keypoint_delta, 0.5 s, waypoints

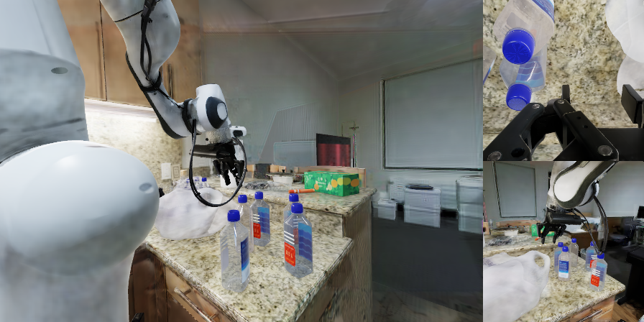R -33 109 713, 20 94 29, -73 -5 68, 56. Camera 319, 0 4 100, 100 4 0

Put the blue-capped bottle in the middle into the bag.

R549498410530473547526481527
